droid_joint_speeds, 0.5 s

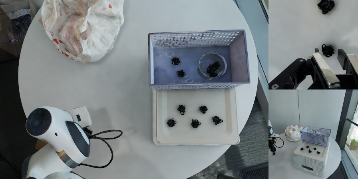R joints 16 28 11 -126 -12 152 61, 478 257 33, -2 -2 -100, 42 91 -2, 40. Camera 447 -10 933, 19 6 -98, -2 -100 -7

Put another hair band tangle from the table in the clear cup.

[0.00, 0.01, -0.01, -0.02, -0.01, 0.03, 0.01, 0.55]
